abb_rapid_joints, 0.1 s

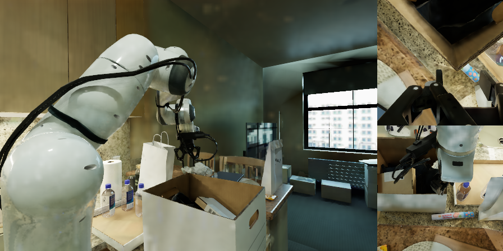R joints -11 36 39 -88 -28 117 -11, 665 219 301, 4 -4 -100, -72 70 -6, 52. Camera -106 -354 514, 80 59 0, 59 -80 -1
MoveAbsJ [-11.3,35.8,38.8,-88.1,-27.7,116.6,-10.5], vmax, fine, tool0;
g_MoveTo 51.9;

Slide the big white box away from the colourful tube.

MoveAbsJ [-11.0,39.7,38.9,-84.5,-26.3,115.9,-11.3], vmax, fine, tool0;
g_MoveTo 52.5;
